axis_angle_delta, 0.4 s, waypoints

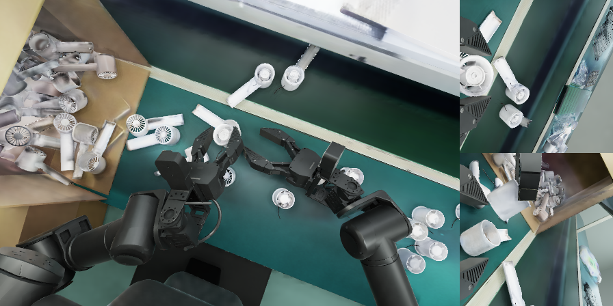R 364 11 96, 19 93 -33, 85 -32 -42, 73. L 347 86 157, 81 2 -58, 27 -90 35, 56. Camera 266 32 758, 7 4 -100, 36 -93 -1

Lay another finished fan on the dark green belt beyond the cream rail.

right position: 0.5 2.3 -0.6; rotation: -0.49 -0.65 0.58 17.4; gripper: 7.4
left position: 0.7 1.3 0.2; rotation: 1.00 -0.05 0.05 11.0; gripper: 1.5
